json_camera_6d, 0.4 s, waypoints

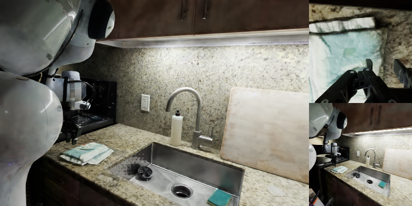R -416 192 867, -7 98 17, -88 -14 45, 40. Camera 431, 6 -98 -18
{"arm": {"position": [-0.416, 0.192, 0.867], "rotation": [-0.468, 0.114, -0.876, -0.880, -0.144, 0.452], "gripper": 0.040}}

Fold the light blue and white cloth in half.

{"arm": {"position": [-0.415, 0.189, 0.877], "rotation": [-0.477, 0.140, -0.868, -0.877, -0.138, 0.460], "gripper": 0.040}}
